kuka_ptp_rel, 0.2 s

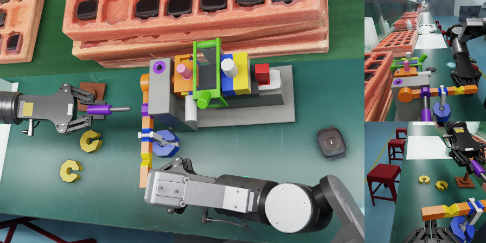R joints -31 24 -20 -123 -8 6 54, 177 63 121, 11 93 -35, 99 -11 1, 1. L joints -90 77 138 -100 -57 -35 -46, 292 165 159, 5 -93 -36, -100 -4 -3, 18. Camera 149 -197 696, 21 34 -92, 8 -94 -34

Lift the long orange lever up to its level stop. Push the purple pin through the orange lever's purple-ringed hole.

R: GRIP(1.7)
L: PTP_REL {A1 10.52, A2 -2.24, A3 -6.58, A4 3.76, A5 -2.74, A6 -5.41, A7 -0.26}
L: GRIP(0.0)
